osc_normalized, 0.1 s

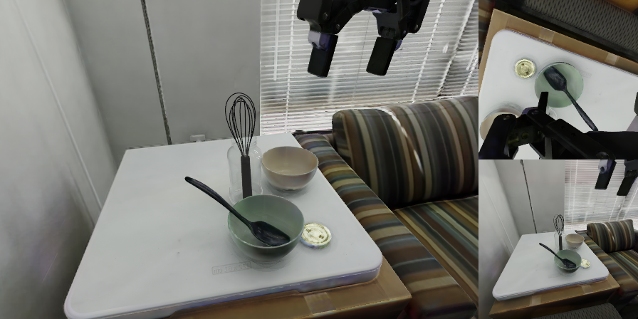R 453 191 371, 10 12 -99, 20 97 14, 87. Camera 311 470 448, 65 -56 -51, -67 -74 -4

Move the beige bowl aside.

[0.047, 0.017, -0.045, 0.042, 0.001, 0.046, -0.99]
